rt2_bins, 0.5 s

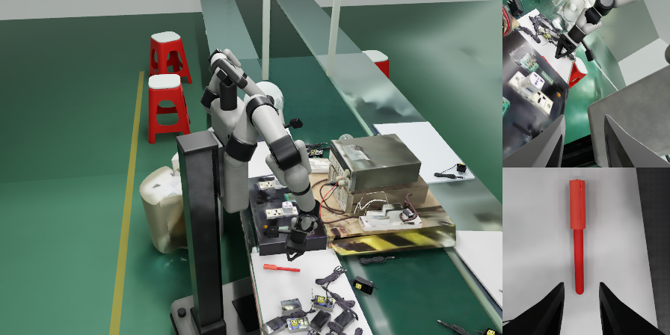R 130 -320 74, -17 11 -98, 50 87 1, 29. L 290 101 253, -37 -92 -11, -58 13 81, 32. Base. Camera -474 -1368 1277, 33 76 -56, 92 -39 0

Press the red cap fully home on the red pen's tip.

0 128 127 140 128 129 128 171 128 128 128 128 128 128 160 128 128 128
